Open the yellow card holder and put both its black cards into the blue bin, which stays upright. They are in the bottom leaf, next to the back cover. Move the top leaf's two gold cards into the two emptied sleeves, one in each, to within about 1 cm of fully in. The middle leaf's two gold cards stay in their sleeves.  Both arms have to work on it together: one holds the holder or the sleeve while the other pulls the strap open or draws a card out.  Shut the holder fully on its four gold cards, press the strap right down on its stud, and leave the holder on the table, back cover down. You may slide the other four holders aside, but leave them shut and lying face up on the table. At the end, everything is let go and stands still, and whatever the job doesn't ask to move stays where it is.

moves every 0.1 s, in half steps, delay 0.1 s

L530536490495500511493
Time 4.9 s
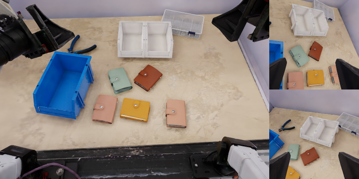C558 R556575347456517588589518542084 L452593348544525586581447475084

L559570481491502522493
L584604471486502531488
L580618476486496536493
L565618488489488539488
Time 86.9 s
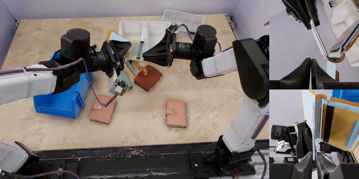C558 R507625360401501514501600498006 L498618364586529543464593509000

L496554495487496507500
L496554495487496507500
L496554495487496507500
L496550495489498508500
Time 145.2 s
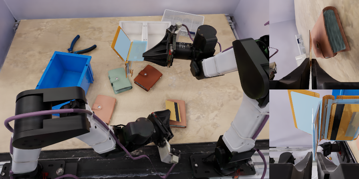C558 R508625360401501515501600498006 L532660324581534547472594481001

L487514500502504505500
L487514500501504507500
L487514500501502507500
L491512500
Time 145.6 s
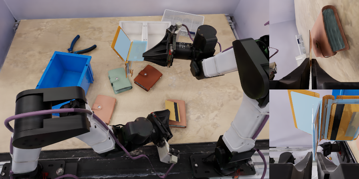C558 R508625360401501515501600498006 L532661324582534547471594482001

L494506499
L496506498
L496506498
L496506498
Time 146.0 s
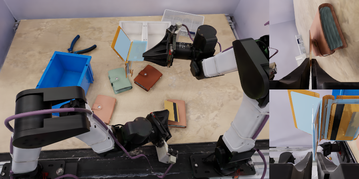C558 R508625360401501515501600498006 L531661324582534546470594483001

L496506498
L496506498
L496506498
L496506498
L496506498
L497506501
L497504501
L498506499
L498504499
L498504499
L498504499
L498504499
L497504501
L497506501497500501514
L498510499497500501506
L498510499500500500506
L510492503502500492500
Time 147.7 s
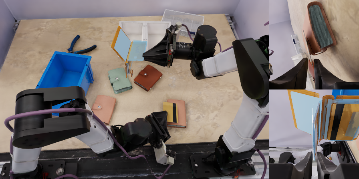C558 R508625360401501515501600498006 L529665323580539546466592481008

L513488505503500490505
L513490505503500490505
L513492505503500490506
L513490505504500488500
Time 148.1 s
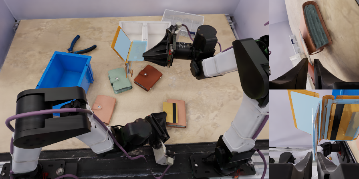C558 R508625360401501515501600498006 L529666323579540546464591481010

L515488506505500487506
L515486506505500487505
L517480506506500485500
L518476505506500485500
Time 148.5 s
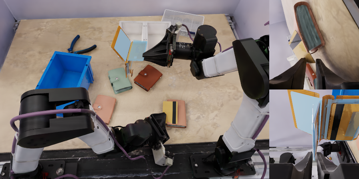C558 R508625360401501515501600498006 L528668323578542545463591480016

L520472506506500483500
L520472506506500483500
L520470506506500483500
L520470506506500483500
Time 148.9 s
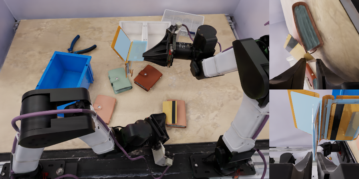C558 R508625360401501515501600498006 L528669323578542545463591480016

L520470506506502485500
L518468505506502485500
L516470504505502487500
L513476505503500490500
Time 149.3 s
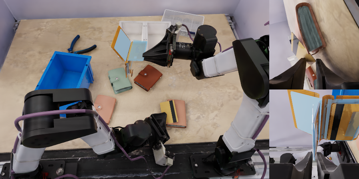C558 R508625360401501515501600498006 L529668323580539546466592481016

L510484503503500495500
L507492504
L505494503
L504496502
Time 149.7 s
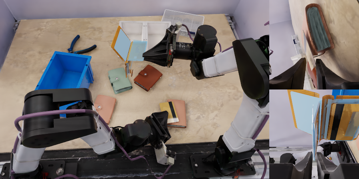C558 R508625360401501515501600498006 L530666324581536546469593482016

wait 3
L498504499
L498504499
L498506499
L498508499
L498508499
L496510498
L498508499
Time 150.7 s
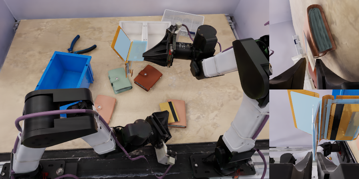C558 R508625360401501515501600498006 L531665324581536546469593482016

L498506499
hold
hold
hold
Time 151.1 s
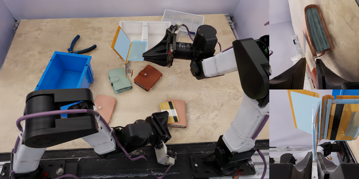C558 R508625360401501515501600498006 L531666324581536546469593482016

L498502499501500498505
L498502499501500498505
hold
L496504498
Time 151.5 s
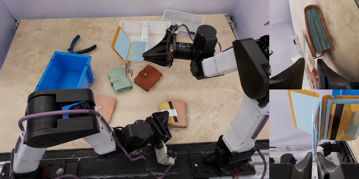C558 R508625360401501515501600498006 L531666324581535546469594482021

L496506498
L495508497
L495508497
L495508497
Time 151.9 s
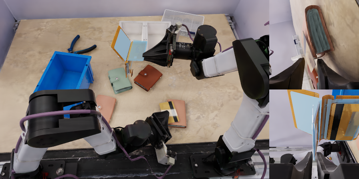C558 R508625360401501515501600498006 L531666324582534546470594483021

L495506497
L495508497
L495508497
L495508497
L495506497
L496504498
hold
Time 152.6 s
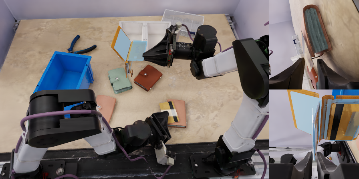C558 R508625360401501515501600498006 L530667324581535546470594482021

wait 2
L489500495
L480500487
L472500484
L472490484
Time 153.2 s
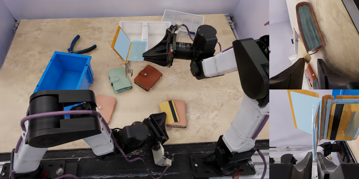C558 R508625360401501515501600498006 L528669323580537546467593482021

L478476482501500494500
L480470483500500491500
L467438485499500493496
L456406489500498491500
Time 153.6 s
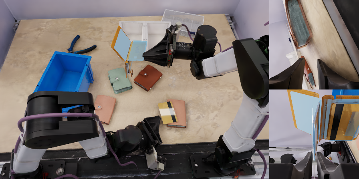C558 R508625360401501515501600498006 L522670320580539545465592482021

L443372498500498491490
L437362504500498491493
L420382515498498499494
L406412526496498507500
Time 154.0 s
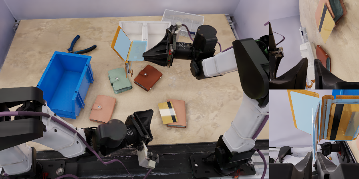C558 R508625360401501515501600498006 L514649319583530547474595484010

L396434532495500513500
L395446529494502517500
L397450526493506519500
L399454522493508519500
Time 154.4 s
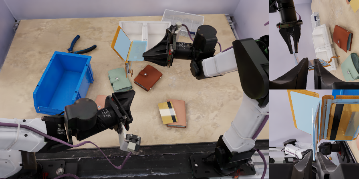C558 R508625360401501515501600498006 L499630327582525551480597485008

L402454520493510519500
L409440519492512516500
L418428521492514512500
L422426521490516511500
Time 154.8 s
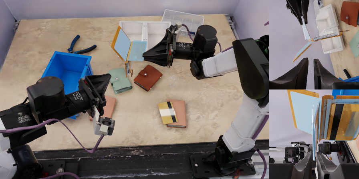C558 R508625360401501515501600498006 L481618334580527554478596485008

L450444528493522510492
L476458535496526512492
L509472543500530509500
L528480555504530509500
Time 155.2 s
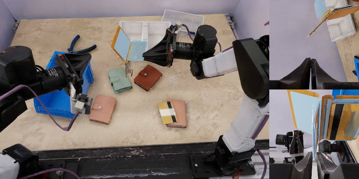C558 R508625360401501515501600498006 L470607344579528554475596487000

L533476546507526504500
L532462552515522501500
L531438558521520498500
L527436561523518498500
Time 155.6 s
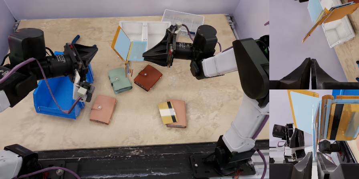C558 R508625360401501515501600498006 L473610353582534546468594487000

L530444565521516498500
L531452554521516499500
L530454547519514498500
L535462529515510497500
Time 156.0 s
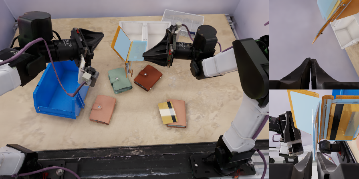C558 R508625360401501515501600498006 L478606364584532543466594495000

L535466511511508497500
L537472499509506496500
L536474496506504496500
L530474499506502496500
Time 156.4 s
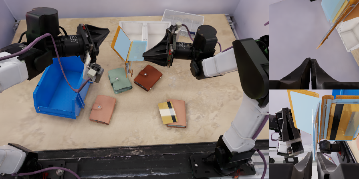C558 R508625360401501515501600498006 L482606366586531541466594500000

L523478503
L521482504
L521482502
L522482500
